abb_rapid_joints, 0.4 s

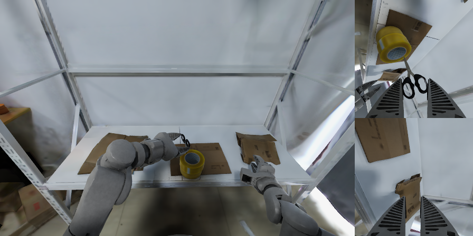R joints -64 -59 -32 -127 -29 -62 -7, 542 -380 99, 89 -27 -36, 35 -10 93, 37. L joints 57 16 20 -142 -141 -48 53, 526 -7 237, 70 -55 -45, 71 53 46, 64. Base. Camera 42 25 673, 84 -1 -54, -1 -100 1
T_ROB_R: MoveAbsJ [-64.2,-58.8,-31.8,-126.5,-28.6,-62.1,-6.8], vmax, fine, tool0;
T_ROB_R: g_MoveTo 37.0;
T_ROB_L: MoveAbsJ [56.7,15.7,19.6,-142.1,-140.8,-47.9,53.1], vmax, fine, tool0;
T_ROB_L: g_MoveTo 63.8;
Set_base [0.0,0.0,0.0];

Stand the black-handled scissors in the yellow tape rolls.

T_ROB_R: g_MoveTo 37.8;
T_ROB_L: MoveAbsJ [52.2,16.2,20.3,-140.7,-148.1,-55.9,51.7], vmax, fine, tool0;
T_ROB_L: g_MoveTo 23.2;
